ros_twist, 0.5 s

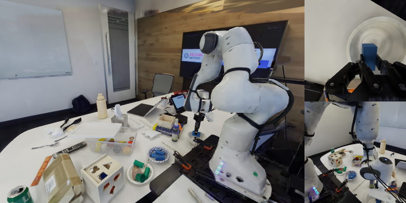R 321 -333 77, 0 -2 -100, -37 93 -2, 29. Camera -94 563 658, 68 -65 -34, -68 -73 3

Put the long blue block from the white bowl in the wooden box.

twist: {linear: {x: 0.136, y: 0.008, z: 0.057}, angular: {x: -0.04, y: -0.01, z: 0.01}}
gripper: {position: 0.000}
